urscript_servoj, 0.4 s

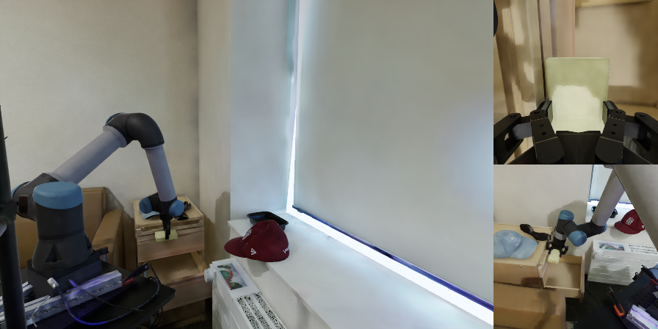R joints -181 -36 109 -171 -78 37, 598 179 -52, 15 21 -97, -58 -77 -26, 54. Camera -388 -829 530, 88 45 -13, 45 -89 2
servoj([-3.1526, -0.6337, 1.8977, -2.9880, -1.3640, 0.6490])
rq_move(93)

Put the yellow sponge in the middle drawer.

servoj([-3.1935, -0.6134, 1.9517, -3.0540, -1.3569, 0.6071])
rq_move(213)
